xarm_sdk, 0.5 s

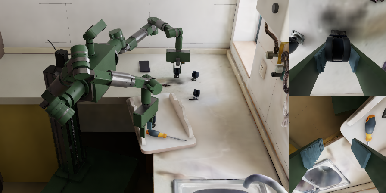R 386 -248 168, 0 0 -100, 21 98 0, 59. L 348 534 59, -1 0 -100, -97 -25 1, 34. Camera 775 -1443 1226, -26 78 -56, 95 31 0
right.set_servo_cartesian([385.5, -248.0, 167.7, -179.8, 0.0, 168.0])
right.set_gripper_position(583)
left.set_servo_cartesian([348.3, 533.9, 58.8, 179.7, 0.1, -75.3])
left.set_gripper_position(340)

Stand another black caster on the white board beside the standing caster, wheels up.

right.set_servo_cartesian([385.5, -248.3, 167.8, -179.8, 0.0, 168.0])
right.set_gripper_position(581)
left.set_servo_cartesian([407.3, 396.6, 108.2, 181.1, -0.2, -84.3])
left.set_gripper_position(0)
